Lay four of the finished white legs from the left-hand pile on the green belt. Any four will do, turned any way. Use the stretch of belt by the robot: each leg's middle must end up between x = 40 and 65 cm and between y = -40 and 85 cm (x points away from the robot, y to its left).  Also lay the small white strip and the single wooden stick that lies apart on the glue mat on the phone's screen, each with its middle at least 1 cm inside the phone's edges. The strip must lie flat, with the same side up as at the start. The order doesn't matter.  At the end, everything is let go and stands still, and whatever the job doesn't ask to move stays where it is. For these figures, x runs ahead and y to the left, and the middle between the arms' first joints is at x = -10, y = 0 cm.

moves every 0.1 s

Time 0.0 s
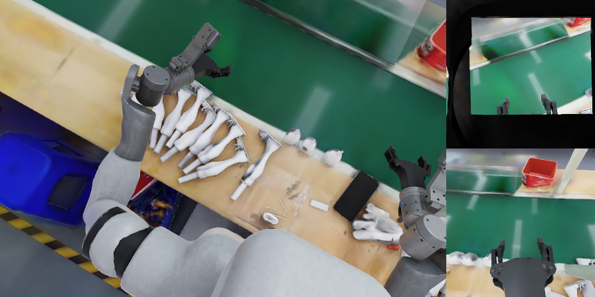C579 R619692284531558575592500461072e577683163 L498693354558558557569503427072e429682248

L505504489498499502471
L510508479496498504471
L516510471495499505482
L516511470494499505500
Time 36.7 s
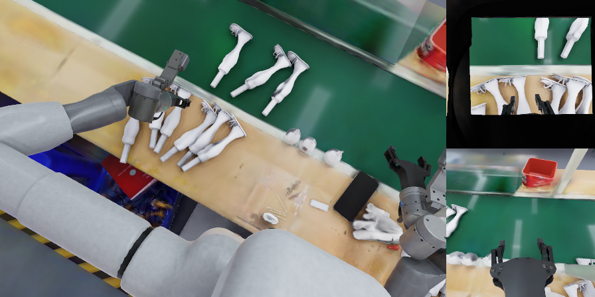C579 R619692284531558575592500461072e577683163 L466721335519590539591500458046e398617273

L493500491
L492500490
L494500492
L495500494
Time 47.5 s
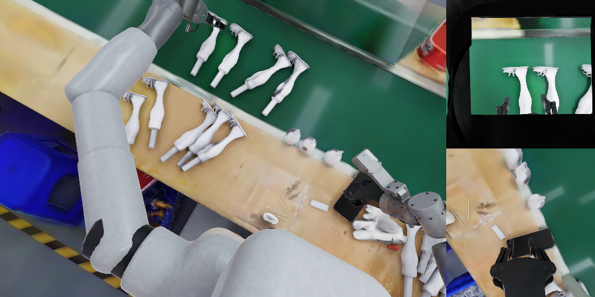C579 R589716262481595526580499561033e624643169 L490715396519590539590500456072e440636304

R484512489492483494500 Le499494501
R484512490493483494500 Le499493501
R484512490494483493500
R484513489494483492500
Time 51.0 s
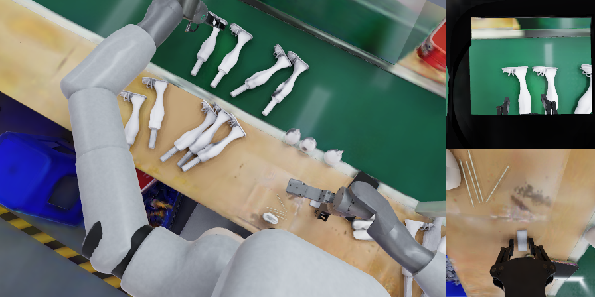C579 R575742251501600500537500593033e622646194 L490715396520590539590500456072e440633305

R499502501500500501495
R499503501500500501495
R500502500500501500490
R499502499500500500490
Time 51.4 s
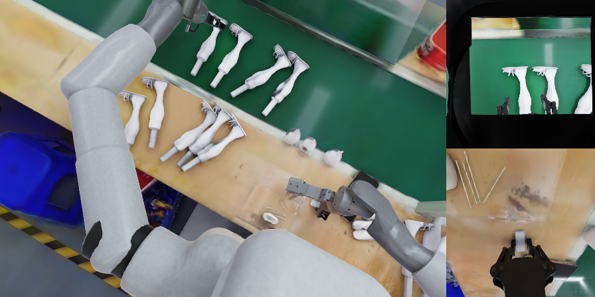C579 R575742252500600500538499593023e622646194 L490715396520590539590500456072e440633305

R499502498500500500490
R499501499500500500490
R499501499500500500490
R499501499500500500495
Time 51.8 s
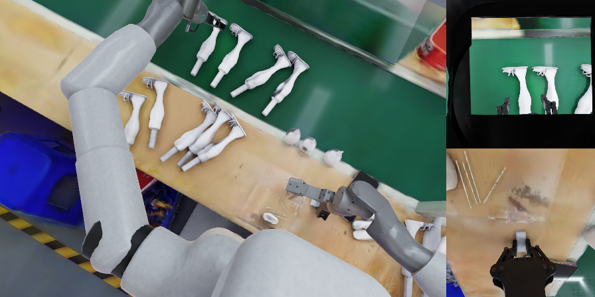C579 R575742252500600501538499593019e622646194 L490715396520590539590500456072e440633305

R499494499500500500495
R500486499500500500495
R501476500500500500505
R501470502
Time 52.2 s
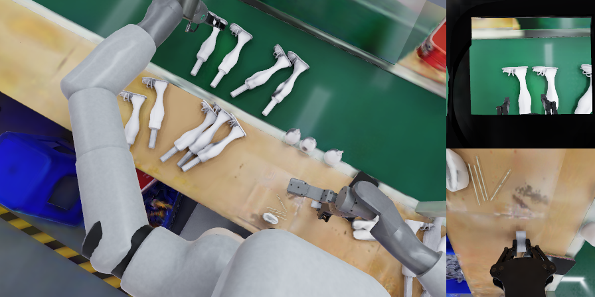C579 R575736250500600499538501593019e623644194 L490715396520590539590500456072e440633305

R501480503
R502492503
R501498501
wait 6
R510499504500507500500
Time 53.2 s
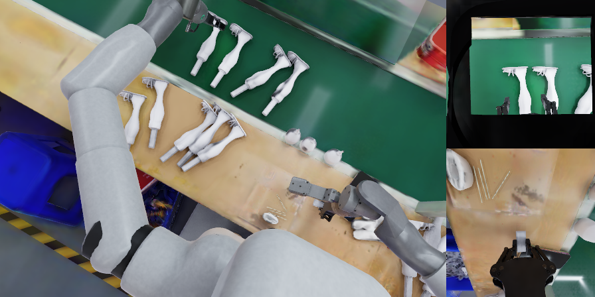C579 R575732251500600500539500592019e624642194 L490715396520590539590500456072e440633305

R519499507500514500500
R526499510501517500500
R526499510500518500500
R527500510500519500500
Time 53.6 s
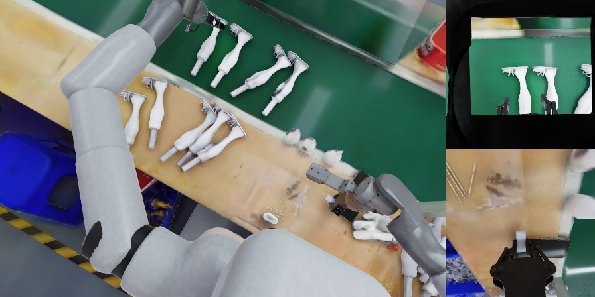C579 R585732255500600500560500580019e624642190 L490715396520590539590500456072e440633305

R526500511501518500500
R527499509500518499500
R527499510500519499500
R534497512500520496500e509464517
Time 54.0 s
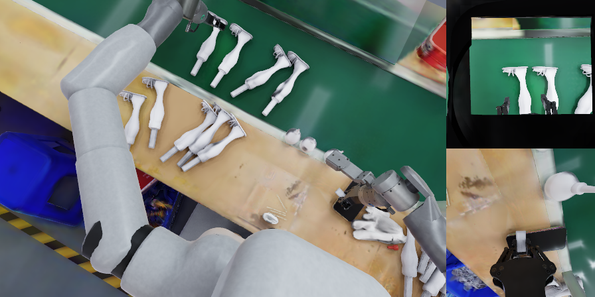C579 R592732258497600500578502563019e626637191 L490715396520590539590500456072e440633305

R538496513500521496500e505473512
R536499513500519497500
R528502511501515498500
R517503506500511500500
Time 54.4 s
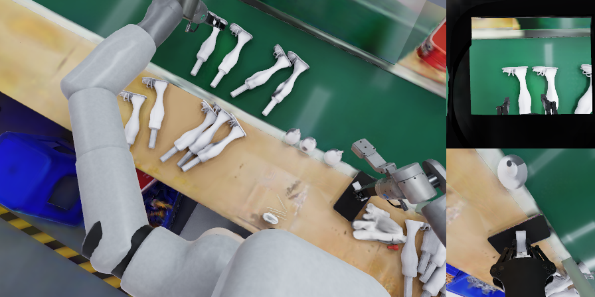C579 R604732262500600500591500541019e627631194 L490715396520590539590500456072e440633305

R510506503500506500500
R506509503500503499500
R502510502500502500500e500494509
R502509502e500490510
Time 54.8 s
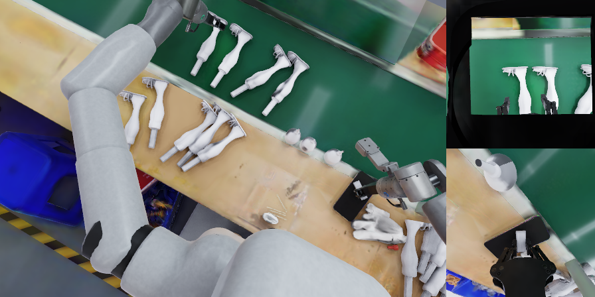C579 R606735262499600500593501536019e627631195 L490715396520590539590500456072e440633305

R507507501500501498500
R504507502500502499500
R502508501
R502506502500501500500e500492508
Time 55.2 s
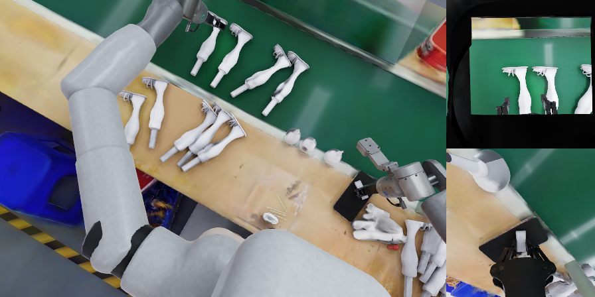C579 R607738263499600500594501534019e627631197 L490715396520590539590500456072e440633305

R501503501500501500515e500490507
R504500501501500499515
R502499501501500499510
hold
